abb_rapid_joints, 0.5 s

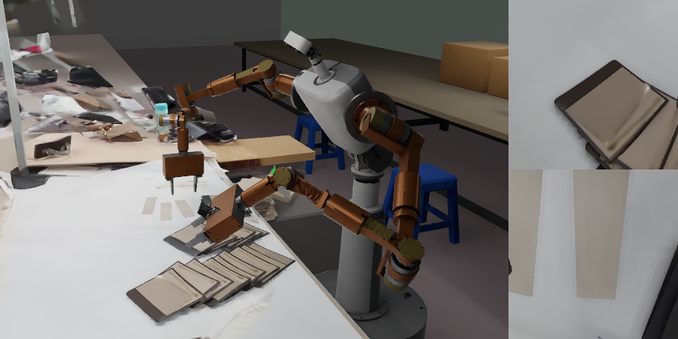R joints -3 42 36 -106 67 97 152, 660 -305 82, 3 0 -100, -100 -5 -3, 84. L joints 25 36 -66 -115 -43 61 -38, 792 404 254, 71 -39 -59, -39 -91 13, 84. Base. Head -8 57. Camera 1063 1572 862, -33 -88 -34, -94 35 0
T_ROB_R: MoveAbsJ [-3.2,41.5,35.7,-106.0,67.3,97.1,152.3], vmax, fine, tool0;
T_ROB_R: g_MoveTo 83.8;
T_ROB_L: MoveAbsJ [25.1,35.9,-65.8,-115.2,-42.5,60.5,-38.2], vmax, fine, tool0;
T_ROB_L: g_MoveTo 84.0;
Set_base [0.0,0.0,0.0];
Set_head [-7.5,57.2];

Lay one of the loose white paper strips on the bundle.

T_ROB_R: MoveAbsJ [-5.1,43.7,37.9,-105.6,67.1,99.2,154.8], vmax, fine, tool0;
T_ROB_L: g_MoveTo 83.3;
